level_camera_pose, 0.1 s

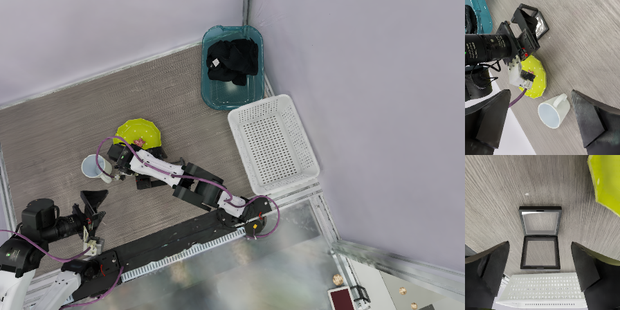R -261 1032 161, 2 100 -1, -18 1 98, 86. L -409 883 22, 68 66 31, -31 65 -69, 86. Camera 1107, 0 98 20, 100 0 0
R435758290502600499482501598086 L398721256568566531469565431086

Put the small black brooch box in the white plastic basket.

R435759290502600499482501598086 L398721256568566531469565431087
